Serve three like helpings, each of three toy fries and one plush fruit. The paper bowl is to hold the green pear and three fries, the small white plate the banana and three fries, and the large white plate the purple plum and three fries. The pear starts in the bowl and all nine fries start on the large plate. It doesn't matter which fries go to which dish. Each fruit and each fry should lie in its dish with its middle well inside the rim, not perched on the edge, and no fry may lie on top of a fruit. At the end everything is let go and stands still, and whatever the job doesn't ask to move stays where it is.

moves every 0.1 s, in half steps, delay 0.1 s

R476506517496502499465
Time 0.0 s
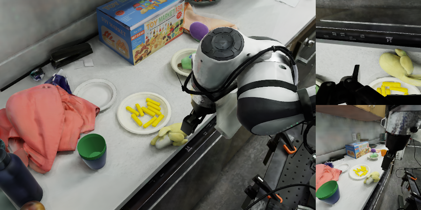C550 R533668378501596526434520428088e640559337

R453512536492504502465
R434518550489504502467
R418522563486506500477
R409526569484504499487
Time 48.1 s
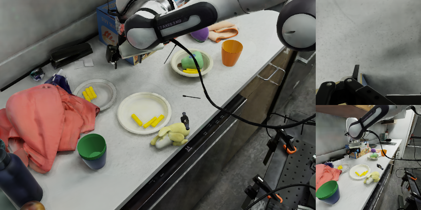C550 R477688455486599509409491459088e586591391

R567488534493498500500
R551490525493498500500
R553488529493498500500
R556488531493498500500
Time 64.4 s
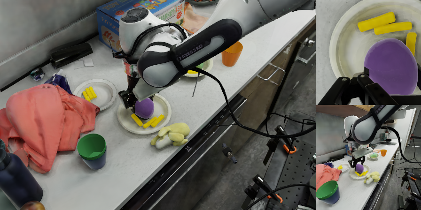C550 R490695412500600499417499444063e593577378

R506496495
R505494496
R506494499
R506494499
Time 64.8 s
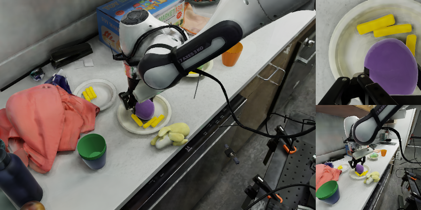C550 R490696411500600499417500445063e593577378

R504496501
R503496502
R502498501
hold
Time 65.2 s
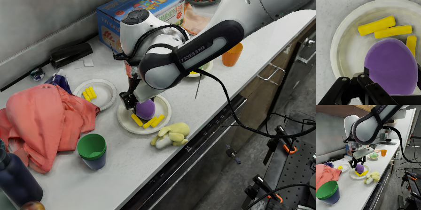C550 R491695411500600500417500445063e593577377

hold
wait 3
R498500499500498500526
R500502500500498500526
R500502500500498500526
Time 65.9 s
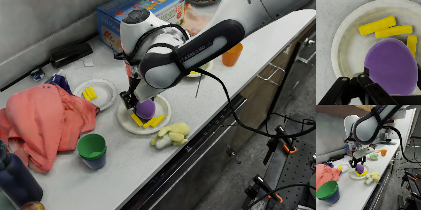C550 R491695411500600500417500445068e593577377

R499502502500500500520
R499500502500500500510
hold
hold
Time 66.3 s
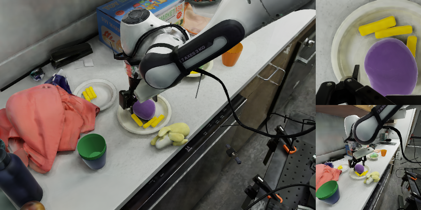C550 R491695411500600500417500445088e594576377

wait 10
R499482502
R499464502
R506454495500488500500
R517450485498478499500
R528458473499464497500
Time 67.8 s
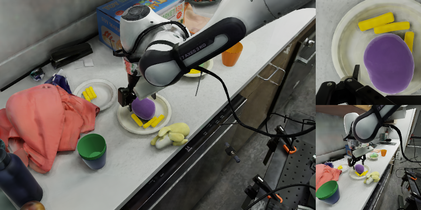C550 R490691412499600501419499441088e595575376

R538468466498454496500
R547480460498448496500
R551486457496446495500
R554488457498446496500
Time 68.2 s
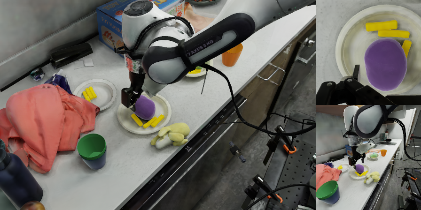C550 R492687409499600501433500426088e598573374

R551488457497446498500
R549488456497446498500
R548488458497444501500
R546488458497444501500
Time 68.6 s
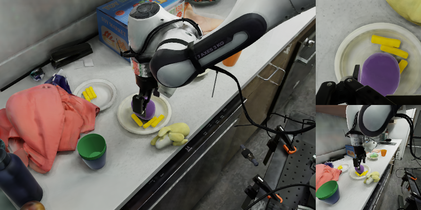C550 R498686403501600501460501408088e602569371

R546490458497444501500
R546490458497446501500
R544490460498446503500
R544490460498446503500
